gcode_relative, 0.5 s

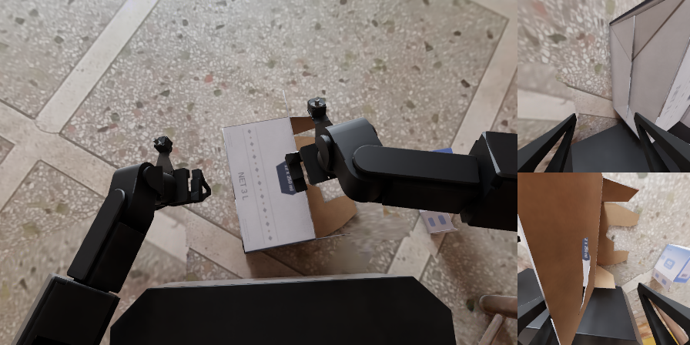R 388 -91 277, 1 0 -100, 24 -97 0, 99. L 379 176 142, 0 -43 -90, 5 -90 43, 84. Camera 226 64 950, 23 -5 -97, -5 -100 4

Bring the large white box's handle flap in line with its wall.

T1 G91 G1 X7.2 Y-56.9 Z-12.3 A-0.1 B0.0 C-0.4 S100.0
T2 G91 G1 X-0.3 Y-3.3 Z-0.3 A-0.7 B0.5 C0.7 S84.1
